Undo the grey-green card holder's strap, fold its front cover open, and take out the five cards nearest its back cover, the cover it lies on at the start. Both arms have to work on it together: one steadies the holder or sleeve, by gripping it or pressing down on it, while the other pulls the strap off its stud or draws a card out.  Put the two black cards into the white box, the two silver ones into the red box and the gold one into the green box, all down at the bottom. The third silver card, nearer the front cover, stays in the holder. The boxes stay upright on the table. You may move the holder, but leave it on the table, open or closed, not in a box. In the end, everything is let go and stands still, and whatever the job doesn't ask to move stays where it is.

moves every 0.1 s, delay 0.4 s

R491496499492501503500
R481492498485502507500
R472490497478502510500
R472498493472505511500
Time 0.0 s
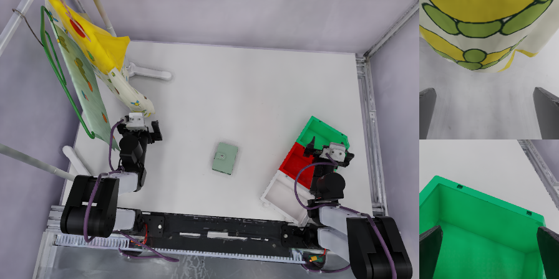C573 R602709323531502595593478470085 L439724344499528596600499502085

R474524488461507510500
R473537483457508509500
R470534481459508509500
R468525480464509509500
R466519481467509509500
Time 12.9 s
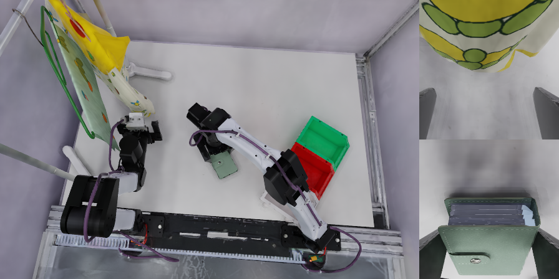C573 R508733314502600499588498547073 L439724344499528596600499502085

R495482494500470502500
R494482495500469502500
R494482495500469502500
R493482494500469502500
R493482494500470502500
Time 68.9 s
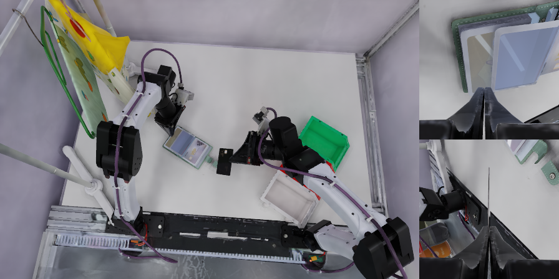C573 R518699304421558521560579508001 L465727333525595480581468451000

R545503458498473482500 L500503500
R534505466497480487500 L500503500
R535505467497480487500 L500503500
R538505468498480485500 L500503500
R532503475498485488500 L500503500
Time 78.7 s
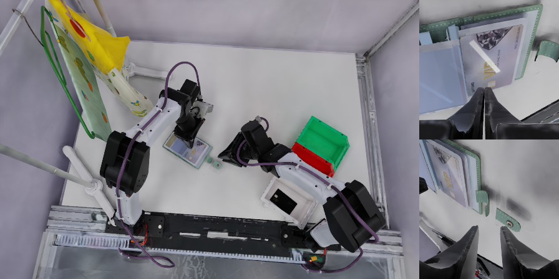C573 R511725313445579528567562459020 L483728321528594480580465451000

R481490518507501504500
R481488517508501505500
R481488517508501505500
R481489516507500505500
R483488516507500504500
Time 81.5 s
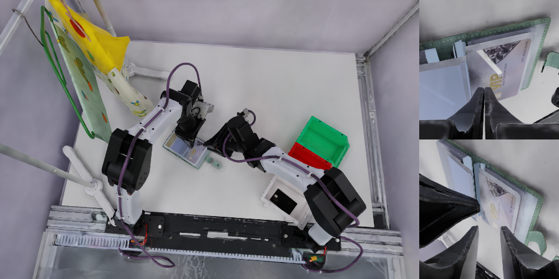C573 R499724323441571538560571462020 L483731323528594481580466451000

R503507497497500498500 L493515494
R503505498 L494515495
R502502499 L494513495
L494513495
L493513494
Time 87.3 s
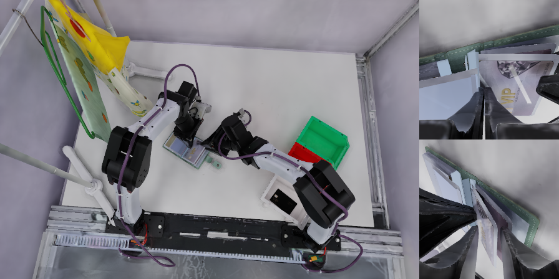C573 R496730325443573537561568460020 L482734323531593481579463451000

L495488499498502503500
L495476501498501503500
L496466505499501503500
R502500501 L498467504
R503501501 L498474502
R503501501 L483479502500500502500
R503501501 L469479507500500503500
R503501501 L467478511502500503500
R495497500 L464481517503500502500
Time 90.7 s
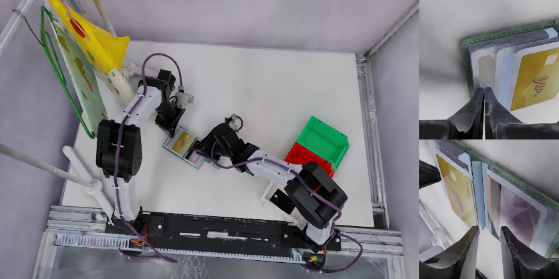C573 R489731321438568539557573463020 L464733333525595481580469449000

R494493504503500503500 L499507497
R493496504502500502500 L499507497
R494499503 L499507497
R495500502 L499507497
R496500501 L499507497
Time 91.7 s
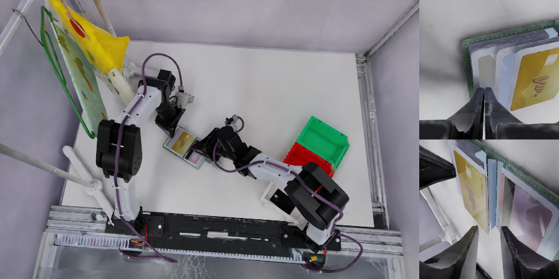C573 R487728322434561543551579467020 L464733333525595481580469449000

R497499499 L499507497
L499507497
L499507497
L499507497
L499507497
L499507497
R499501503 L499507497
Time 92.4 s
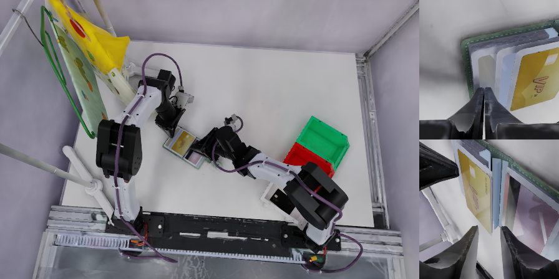C573 R486728321433560543551580468020 L464733333525595481580469449000

R497503506 L499507497
R496504507 L499507497
R497504506 L499507497
R498505505 L499507497
R497505505 L499507497
R497504505 L499507497
R499503503 L499507497
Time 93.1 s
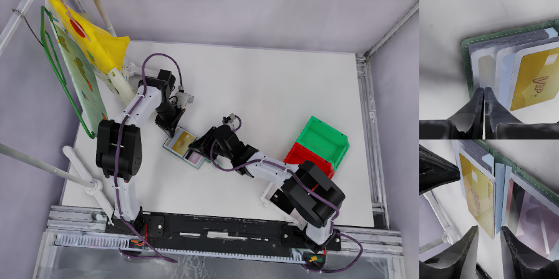C573 R485728323433560543551580468020 L464733333525595481580469449000

L499507497
L499507497
L499507497
L499507497
L499507497
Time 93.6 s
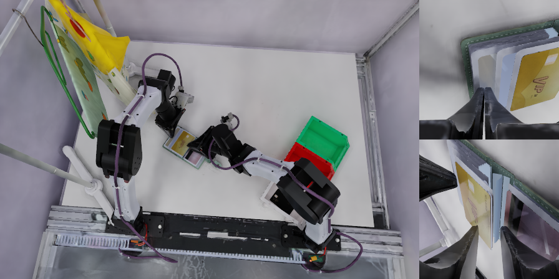C573 R484731324433561543551580467020 L464733333525595481580469449000

L499507497
L499507497
L499507497
L499507497
L499507497
L499507497
L499507497
R500501501 L499507497
R498502501 L499507497
R497503502 L499507497
R496504503 L499507497
R497503503 L499507497
R498502502 L499507497
R499501501500500500495 L499507497
R499501501500500500495 L499507497
R499501501500500500490 L499507497
R499501501500500500492 L499507497
R499501501500500500493 L499507497
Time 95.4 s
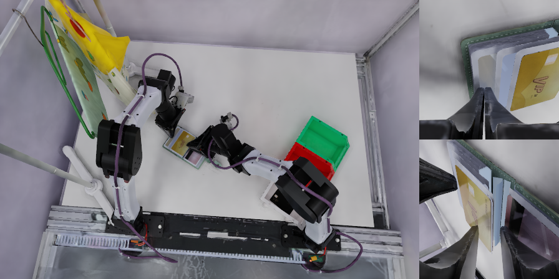C573 R483731324433560543551580468020 L464733333525595481580469449000

R499501501500500500495 L499507497
R499499501500500501495 L499507497
L499507497
L499507497
L499507497
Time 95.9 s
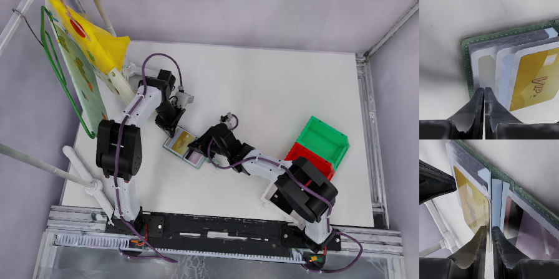C573 R483731325433561543551580467005 L464733333525595481580469449000

R500499500500500500505 L499507497
L499507497
L499507497
L499507497
L499507497
L499507497
L499507497
L499507497
L499507497
L499507497
L499507497
L499507497
L499507497
L499507497
R502499498 L499507497
R505499496 L499507497
R508498495 L499507497
R510498493 L499507497
R512498491 L499507497
R514498488 L499507497
R513498489 L499507497
R515498488 L499507497
R516499487 L499507497
R514500489 L499507498
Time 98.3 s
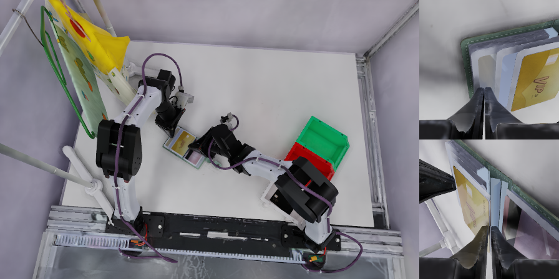C573 R483731324433560544550580468003 L464733333525595481580469449000

R512499492 L499507498
R510499493 L499507498
R509499494 L499507497
R509499494 L499507497
R508499494 L499507498
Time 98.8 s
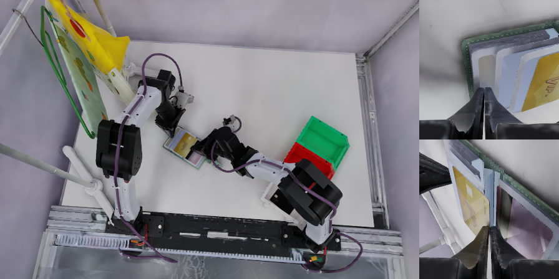C573 R485731322432559544550581468002 L465733333525595481580468450000

R507499495 L499507498
R504499496 L499507497
R502500498 L499507498
L499507497
L499507498
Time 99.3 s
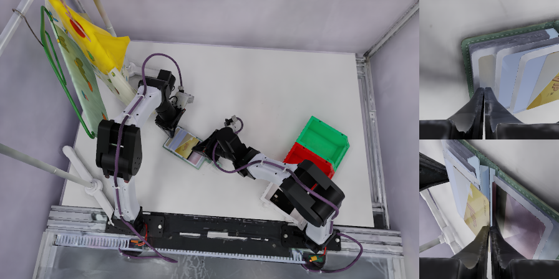C573 R487731322433560544550580467002 L465733333525595481580468450000

L499507498
L499507498
L499507497
R500501500500500500518 L499507498
R500501500500500500518 L499507497
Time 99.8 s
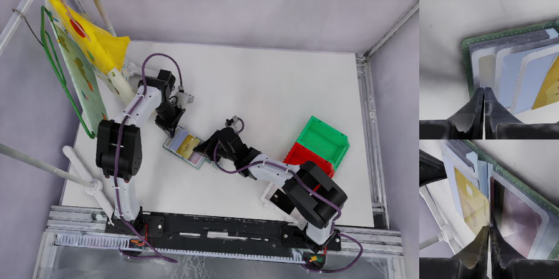C573 R488730321433560543551580467002 L465733333525595481580468450000

R500501500500500500514 L499507498
L499507498
L499507498
L499507498
R498500501501500501500 L499507498
R496500503502500503500 L499507498
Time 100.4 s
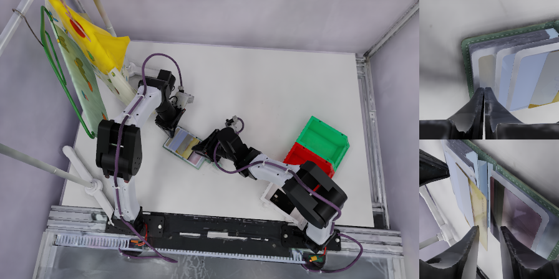C573 R488730321433560543551580468019 L465733333525595481580468450000

R494501504502501503500 L499507497
R492502505502500504500 L499507498
R492505505502501503500 L499507497
R492508505501501503500 L498507498
R493511503 L499507498
R495511502 L499507498
R495510502 L499507498
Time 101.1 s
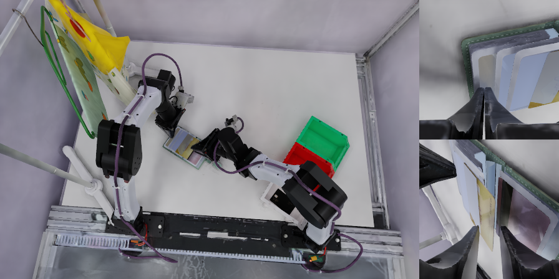C573 R487729322431558544549582470019 L465733333525595481580468450000

R496509502 L499507498
R496509501 L499507497
R497508501 L498507498
R497504501 L499507498
R498499502 L498507498
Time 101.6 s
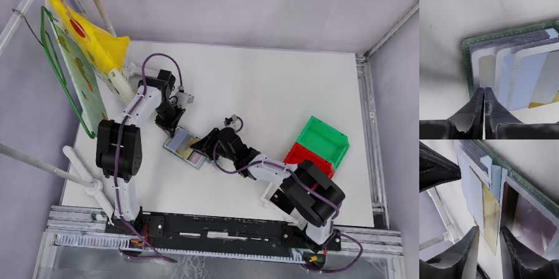C573 R486729322430556545548583471019 L465733333525595481580468450000

R498499502 L498507498
R499499501 L499507498
L499507498
L498507498
L498507498
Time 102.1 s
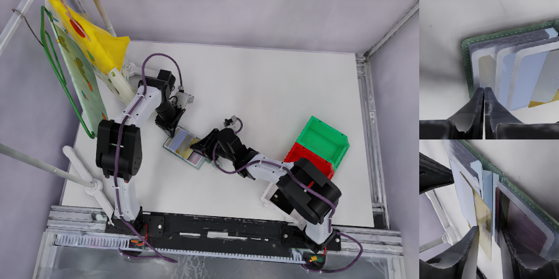C573 R486732323430556545547583469019 L465733333525595481580468450000

R500499501501500500495 L498507498
R500499501500500500495 L499507498
R500500500500500500491 L499507498
R500500500500500500493 L498507498
R500500500500500500494 L498507498
R500500500500500500495 L498507498
R500501500500500500495 L499507498
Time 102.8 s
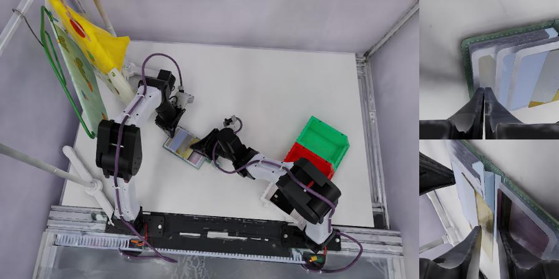C573 R486731323430556545547583469015 L465733333525595481580468450000

R502502499499500499495 L499507498
R503506497 L498507498
R504508496498500497500 L498507498
R504508496498500497500 L498507498
R504508496498500497505 L499507498
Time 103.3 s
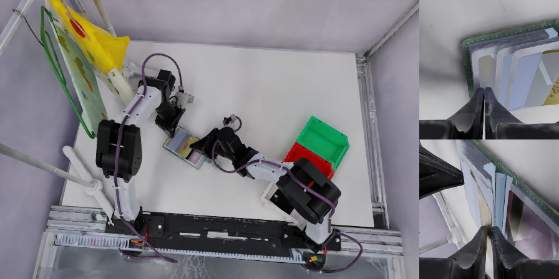C573 R485730324429554546545584471005 L465733333525595481580468450000

R506508495498500497500 L499507498
R509507493498500497500 L498507498
R511507492498500497500 L498507498
R513507491498500497500 L498507498
R514507489498499497500 L498507498
R514507488498499497500 L498507498
R512507489498499497500 L498507498
R510507490498499497500 L498507498
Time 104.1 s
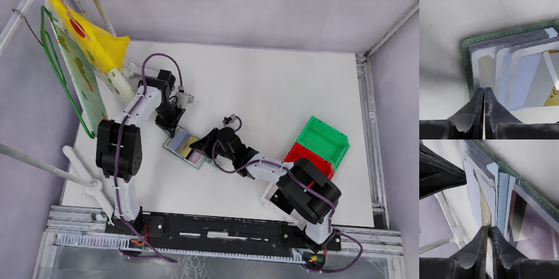C573 R485729324429553546544585471004 L465733333526595481580468450000

R509508492498499497500 L498507498
R508508492498499497500 L498507498
R508508492498499497500 L498507498
R508508492498499497500 L499507498
R507508493498499497500 L498507498
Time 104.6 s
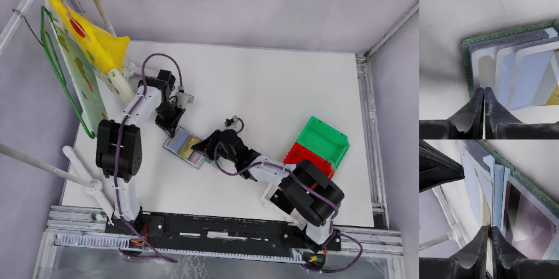C573 R486729322429553547544585471004 L465733333526595481580468450000

R506508494498499497500 L498507498
R504508496498499497500 L498507498
R503507496498499497500 L499507498
R502506497499499497500 L498507498
R502505497 L498507498
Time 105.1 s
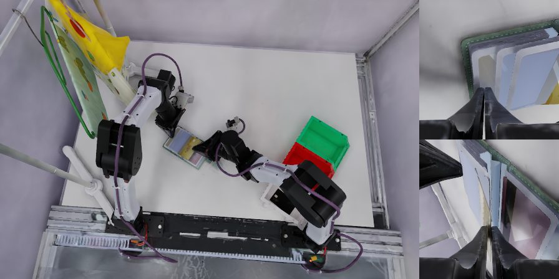C573 R487729321429553547544585471004 L465733333526595481580468450000

R502505498 L498507498
R501505498 L498507498
R501505498 L498507498
R501505498 L498507498
R501505499 L498507498
R502505499 L499507498
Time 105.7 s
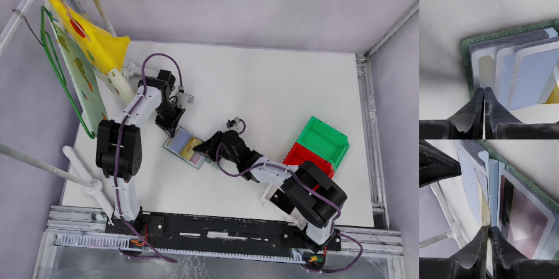C573 R488729321429553546544585471004 L465733333526595481580468450000

R501505499 L498507498
R501505499 L498507498
R501505499 L498507498
R502504500 L498507498
R502504500 L499507498
R502504499 L499507498
R501504499 L498507498
R501504499 L498507498
R501504499 L499507498
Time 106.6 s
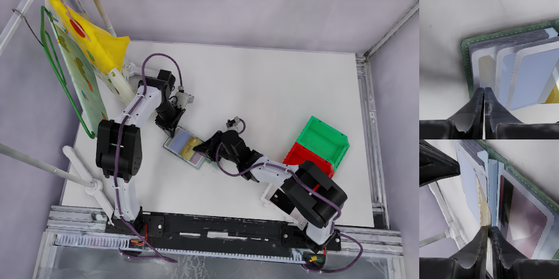C573 R488729321429554546545584471004 L465733333526595481580468450000

R501504500 L498507498
R501503500 L498507498
R502503500 L498507498
R501503500 L498507498
R501503499 L499507498
R501503499 L499507498
R501503500 L499507498
R502506500 L498507498
R502509499 L498507498
R503509497 L498507498
R505510496 L499507498
R507508495 L499507498
R509507494 L498507498
R511506492 L498507498
R512504492 L499507498
R513499492501500503500 L498507498
R512495493503500505500 L498507498
R511491494505500508505 L498507498
R508485496507500510500 L498507498
R504470500508500512500 L498507498
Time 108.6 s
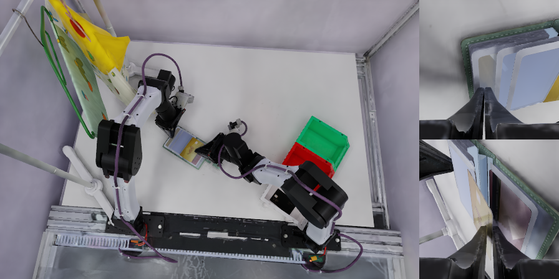C573 R490730319429553546545585471005 L465733333526595481580468450000

R504461500508500512500 L499507498
R505453500507501511500 L498507498
R503445502507501511500 L498507498
R497447506507501511500 L498507498
R493451510508501512500 L499507498
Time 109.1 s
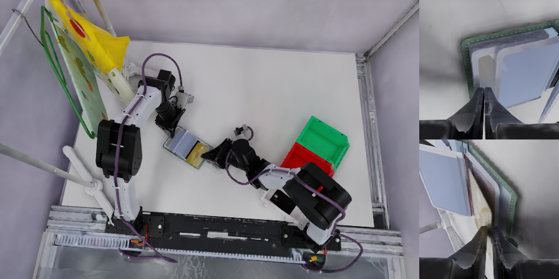C573 R495733315428552546544586473005 L465733333526595481580468450000

R488453513509501514500 L498507498
R486454515510501515500 L498507498
R486454515510501515500 L498507498
R486453515510501515500 L499507498
R486454515510501515500 L499507498
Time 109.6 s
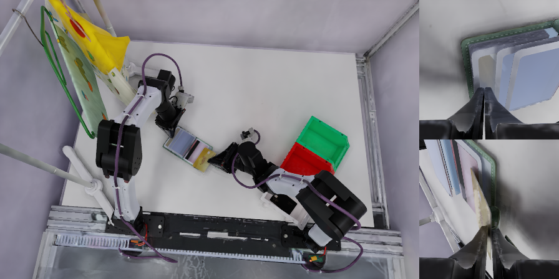C573 R502732310430557543548582469004 L465733333526595481580468450000

R486455515510501515500 L498507498
R486458515510501514505 L498507498
R486463514510501513500 L498507498
R487468513510500512505 L498507498
R488472512509500510500 L498507498
R490475510509500509500 L498507498
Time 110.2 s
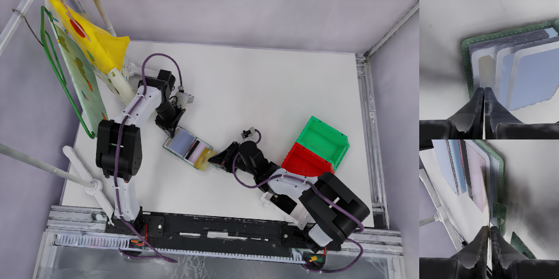C573 R502729311429556544546583469002 L465733333526595481580468450000

R492480509507500507500 L499507498
R494485507506500505500 L498507498
R496490504504500503500 L498507498
R498495502 L499507498
L498507498
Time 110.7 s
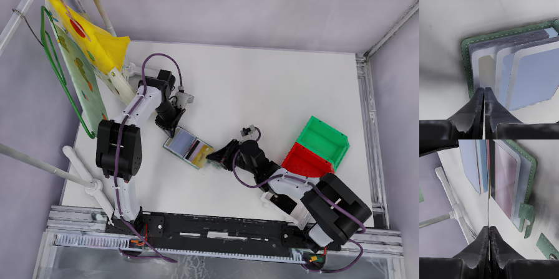C573 R500724313426549547540587472001 L465733333526595481580468450000

L498507498
R501503499 L498507498
R501503499 L498507498
R501503499 L498507498
R501503499 L499507498
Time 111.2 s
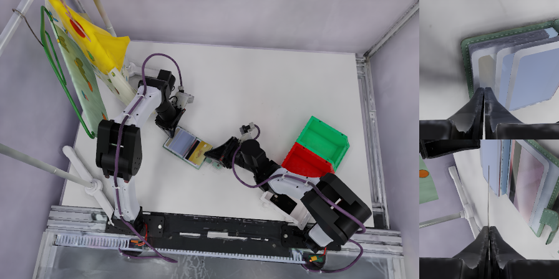C573 R498720315424543549536590476001 L465733333526595481580468450000

R501503499 L498507498
R501503499 L499507498
R501503499 L499507498
R500502499 L498507498
R512493500501495493500 L498507498
R524484501502491486500 L498507498
R534473503504486481500 L498507498
R537468503505483479500 L499507498
R538478496503481476500 L498507498
R541492488499479472500 L498507498
R544501484496479471500 L498507498
R545499484496479471500 L498507498
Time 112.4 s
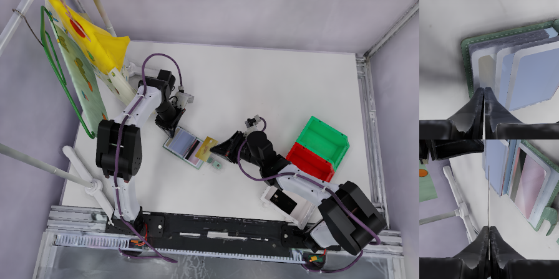C573 R504712318426547548545588482001 L465733333526595481580468450000

R547497484497479472500 L498507498
R547496484498479473500 L498507498
R549500484498478473500 L498507498
R550504485497479473500 L498507498
R551510487496479472500 L498507498
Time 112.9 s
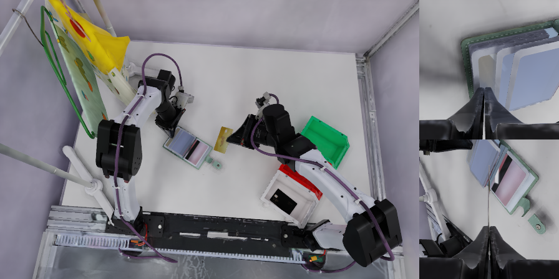C573 R516701322432562540566575497001 L465733333526595481580468450000

R553515489496480472500 L498507498
R555519490496480471500 L499507498
R556519491496481472500 L498507498
R556518493497481472500 L498507498
R556517495497481472500 L499507498
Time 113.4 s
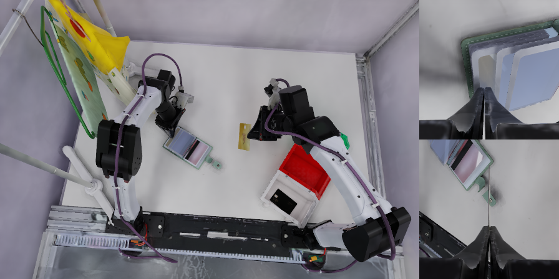C573 R533692323445577532584552519001 L465733333526595481580468450000

R557517495498481472500 L498507498
R557516496498481473500 L498507498
R558515497498481473500 L498507498
R557513499498481473500 L498507498
R557512501498481473500 L498507498
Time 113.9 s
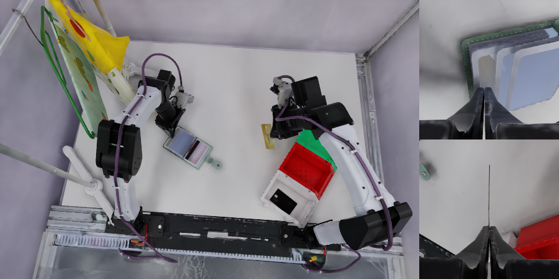C573 R550694324464590526589525537001 L465733333526595481580468450000

R556512501498481473500 L499507498
R557512501498482473500 L498507498
R557512501498482473500 L498507498
R554513499497483474500 L498507498
R549511499498484477500 L498507498
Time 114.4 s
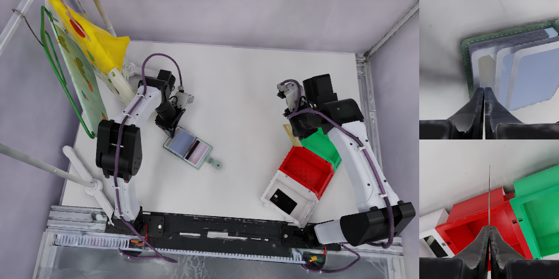C573 R569696325485595526583498555001 L465733333526595481580468450000

R541507500499486480500 L498507498
R529503499500490485500 L499507498
R524501500500492488500 L498507498
R521502499500493489500 L498507498
R522503498499494490500 L498507498
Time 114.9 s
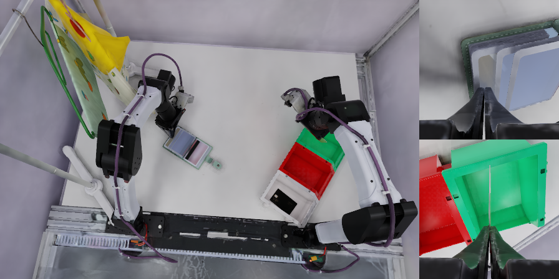C573 R586699327506596527568477569001 L465733333526595481580468450000

R520504496498495491500 L498507498
R518503496498496491500 L499507498
R517503496499496492500 L498507498
R516504496498496492500 L498507498
R517504496498496492500 L498507498
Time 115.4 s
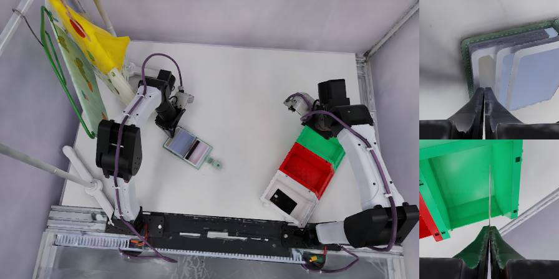C573 R593699328514594531558467574001 L465733333526595481580468450000

R513503496498498494500 L498507498
R510504495498499495500 L498507498
R508504494498499496500 L498507498
R507504493497500497500 L498507498
R506504493497500497500 L498507498
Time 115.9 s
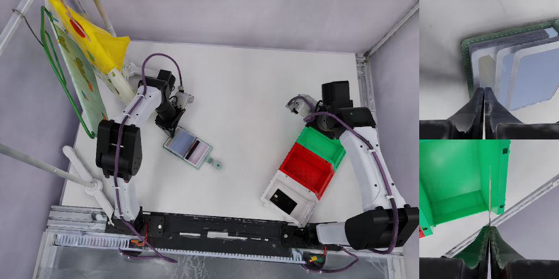C573 R597699329518593533552463577001 L465733333526595481580468450000

R506503493497501497500 L498507498
R505504493497500498500 L498507498
R504503494497500498500 L499507498
R502502496 L499507498
R501500497 L498507498
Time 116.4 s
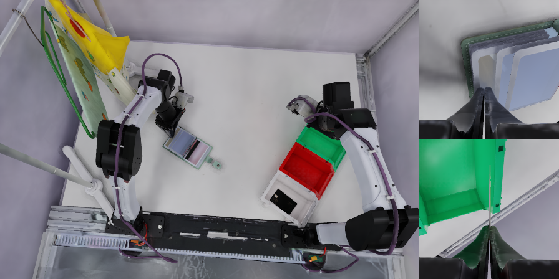C573 R598699329519592533550461577001 L465733333526595481580468450000

R500500497 L498507498
R499500498 L498507498
L498507498
L498507498
L498507498
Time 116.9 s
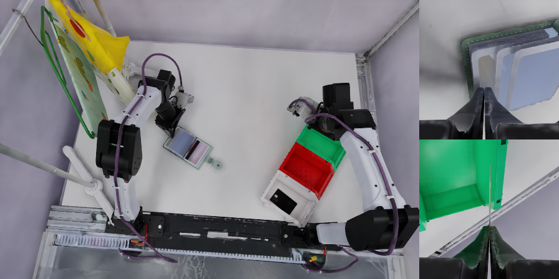C573 R600700328522592532550462578001 L465733333526595481580468450000

L499507498
L498507498
L498507498
L498507498
R501514502501500500490 L498507498
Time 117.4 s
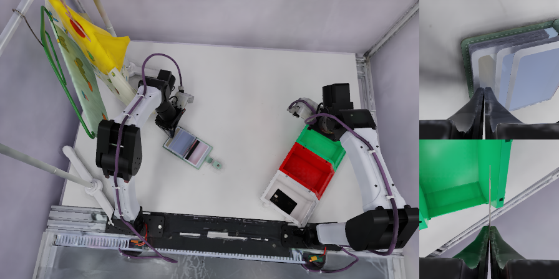C573 R600700327522593531550463578001 L465733333526595481580468450000

R501529503 L498507498
R501532503 L498507498
R501535505 L498507498
R502531510504499501500 L499507498
R502533510503499501500 L498507498
R502526509 L498507498
R501523510 L498507498
R500524509 L498507498
R500527505 L498507498
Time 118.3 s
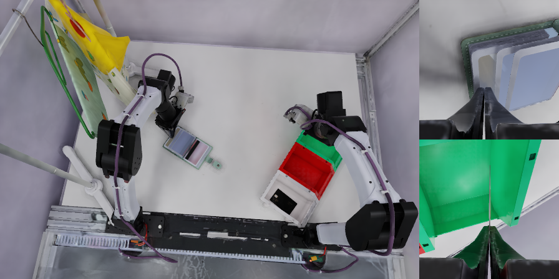C573 R600711326522593529549463579000 L465733333526595481580468450000

R500527504 L499507498
R500523504 L499507498
R500521504 L498507498
R500521503 L498507498
R500522502 L498507498
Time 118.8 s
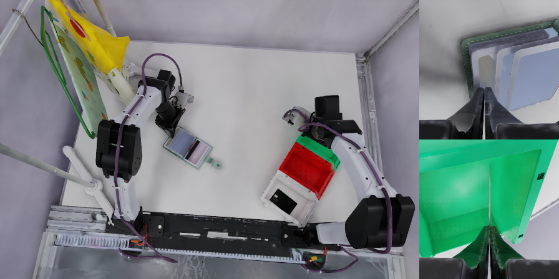C573 R601717327522592532549462578000 L465733333526595481580468450000

R500521502 L498507498
R500518502 L498507498
R500515501 L498507498
R500513501499500501514 L498507498
R500513500499500501513 L498507498
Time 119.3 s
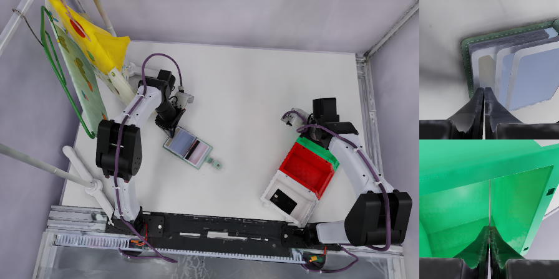C573 R601720328522592532549461578000 L465733333526595481580468450000

R500513500499500501512 L498507498
R500513499 L498507498
R500511499 L498507498
R500507500 L498507498
R499503501 L499507498
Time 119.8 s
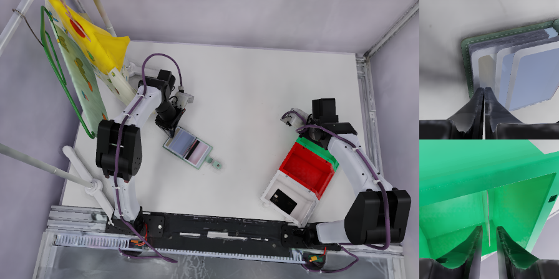C573 R601722328522592533549461578013 L465733333526595481580468450000

L498507498
L498507498
L498507498
L498507498
L498507498
